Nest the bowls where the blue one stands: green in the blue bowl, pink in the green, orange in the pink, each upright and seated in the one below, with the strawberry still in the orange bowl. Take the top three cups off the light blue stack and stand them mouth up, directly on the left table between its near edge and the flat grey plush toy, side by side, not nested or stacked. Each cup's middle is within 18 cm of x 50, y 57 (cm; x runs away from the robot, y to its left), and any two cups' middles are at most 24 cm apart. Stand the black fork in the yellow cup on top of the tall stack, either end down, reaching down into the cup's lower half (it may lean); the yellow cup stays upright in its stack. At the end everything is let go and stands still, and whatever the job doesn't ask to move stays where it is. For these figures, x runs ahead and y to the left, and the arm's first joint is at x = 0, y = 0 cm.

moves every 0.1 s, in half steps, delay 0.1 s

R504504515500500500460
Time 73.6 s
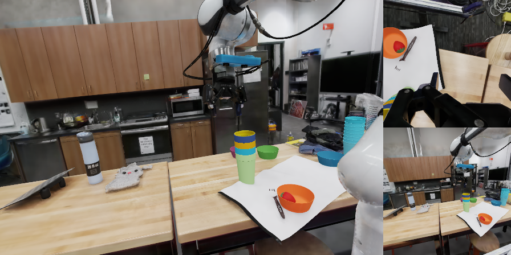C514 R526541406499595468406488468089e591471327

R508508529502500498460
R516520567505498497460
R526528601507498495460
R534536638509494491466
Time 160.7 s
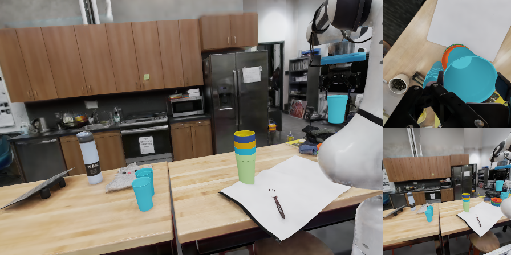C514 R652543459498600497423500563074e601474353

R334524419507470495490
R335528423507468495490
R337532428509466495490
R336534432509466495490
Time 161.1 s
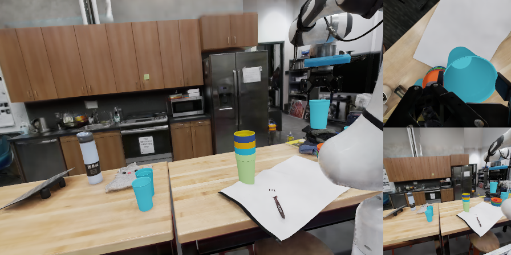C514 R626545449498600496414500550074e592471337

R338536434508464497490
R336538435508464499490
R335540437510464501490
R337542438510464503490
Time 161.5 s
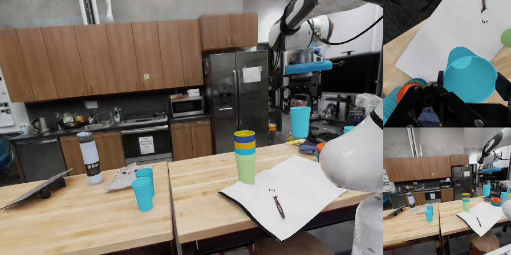C514 R601549440501600495406502533074e588472323

R339544438510464503490
R341546438510464503490
R342546436510464503490
R342548436510464503490
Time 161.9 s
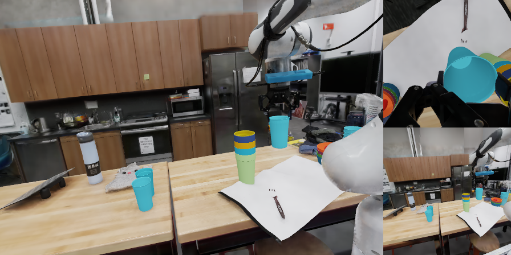C514 R576554430501600496401502515074e587474314

R344548435508464503490
R346548435508466503490
R346548435507468505490
R346548435507468505490
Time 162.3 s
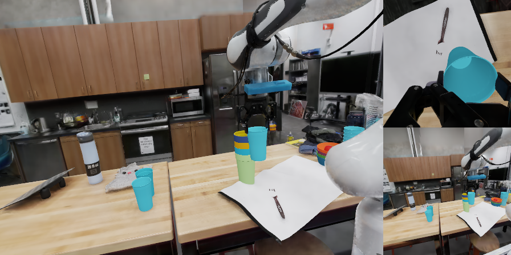C514 R552561420502600497400502495074e587475308

R346548435505470505490
R346550437505470505490
R343552443503472505490
R338554446501474504490
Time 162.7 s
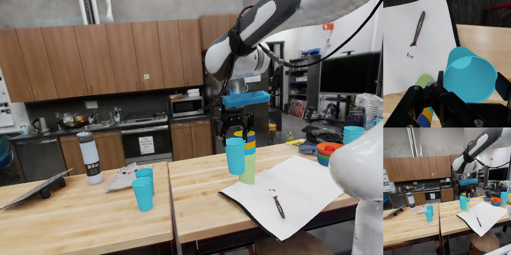C514 R529566409502600500403502477074e588475308

R333554451499476506490
R325550454497478506490
R318546461497480508490
R313546468495480507490
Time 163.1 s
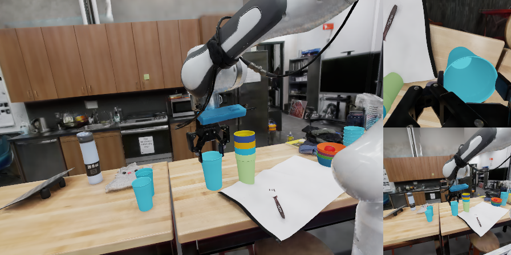C514 R507573399503600502407503464074e585474315

R311546480497484506490
R310546488495488503490
R304548500495494505490
R298550511493498507490
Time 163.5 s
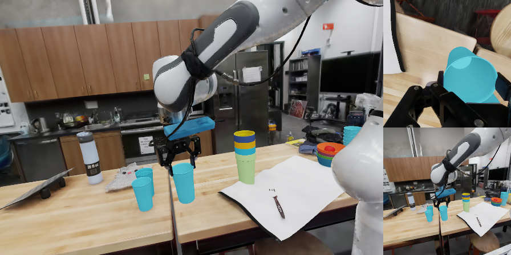C514 R483579393503600504410505456074e577473332

R305556522491500509490
R312564527489502508490
R346572528487502506490
R379576527487502504490
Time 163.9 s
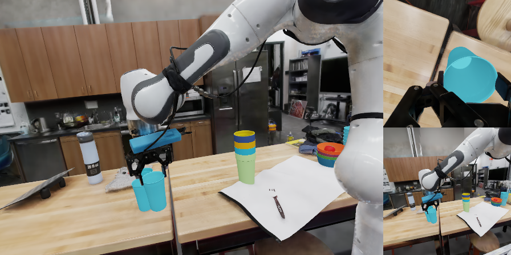C514 R458585396501600505411503454074e567480358

R420568521490502501490
R450558513494502501490
R469542506
R478530501
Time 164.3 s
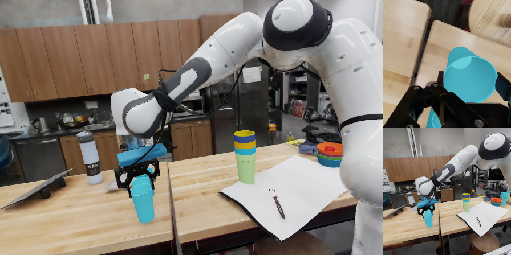C514 R448597399501600500411501455074e558489372

R480514501
R480504501
R479498503
R481496503
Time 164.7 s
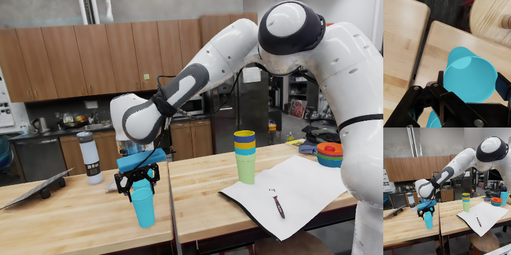C514 R448600398502600499411502455074e556491373

R481498503
R484500502
R488502500
R494502501
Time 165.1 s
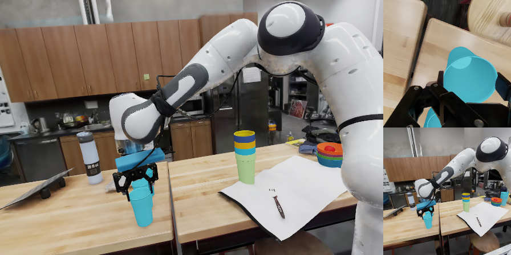C514 R446600399501600500411500455074e556492373

hold
hold
hold
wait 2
R502498498500500500515
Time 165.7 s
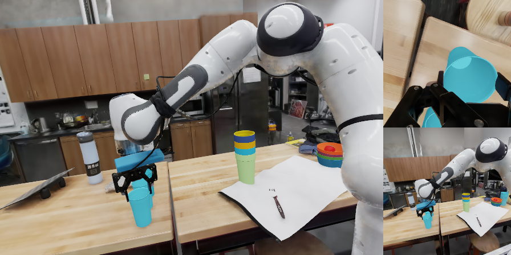C514 R446600399500600500410500455074e555492374

R502498498500500500515
R502498498500500500515
R502498498500500500510
R502498498
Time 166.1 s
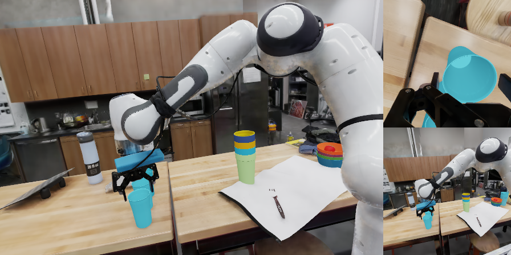C514 R446600399500600500410500455088e555492374

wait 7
R502484498
R502468498
R508448499
R516434498498502498500
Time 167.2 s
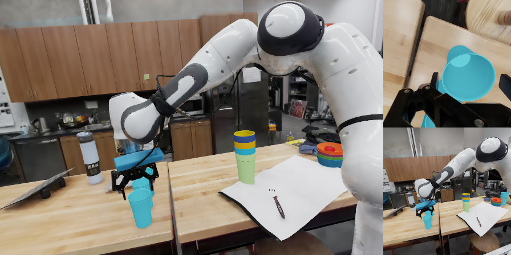C514 R445599399499600501411499455089e556491373

R560432493494508497500
R598436490491512495500
R647456487489516494462
R682474486489518492462
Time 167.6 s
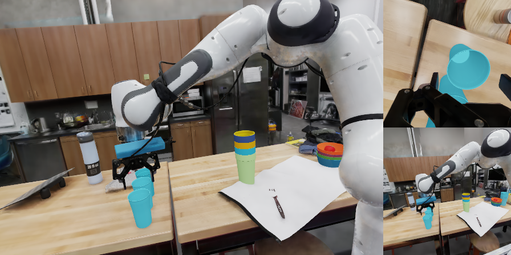C514 R449589399498600499408497460088e561486368

R703494483489524492464
R707508484491526495473
R705520483492530497482
R700528485494532497491
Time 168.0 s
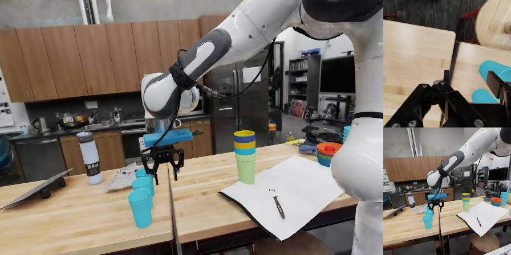C514 R474588397500599489404497472055e572476352

R698534489494534497500
R692536488494534499500
R688538487492532499500
R682538486492532501500
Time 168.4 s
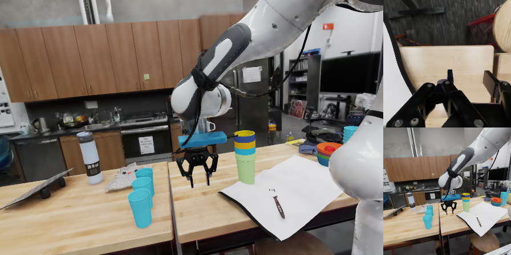C514 R502593396501599483401499490050e578472334

R678540486492530501500
R676540483492528501500
R672540483492524501500
R670540483492522503500
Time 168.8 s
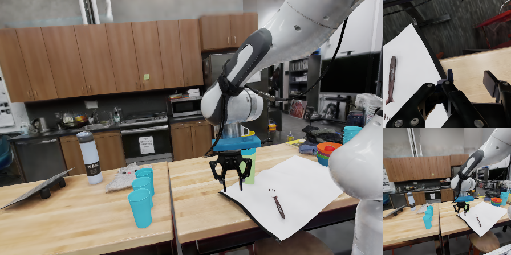C514 R529600395500598478400501506050e583472323

R660538481495514503500
R652538482497508506500
R630536485
R611536488
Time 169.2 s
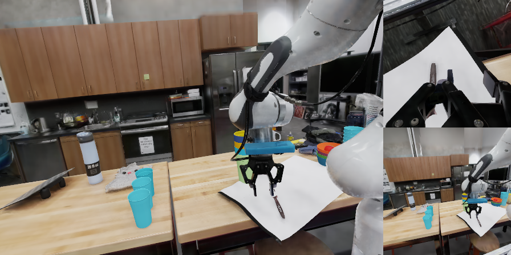C514 R552606393497597475401501514050e585473317

R582532492
R559528495
R537518497
R524510500
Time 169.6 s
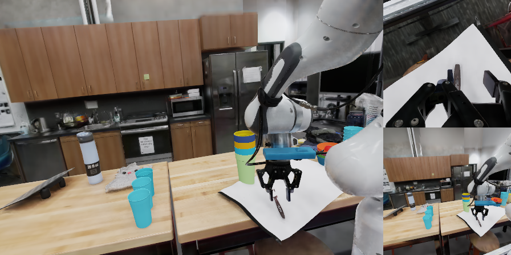C514 R563611392495597475401499516050e585473315

R518506503
R516504502
R512502502
R508502501
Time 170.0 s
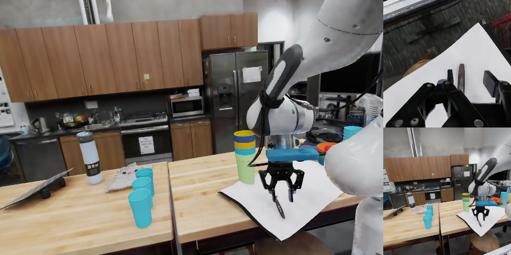C514 R565611392496597476401500514050e585473316

hold
hold
hold
hold
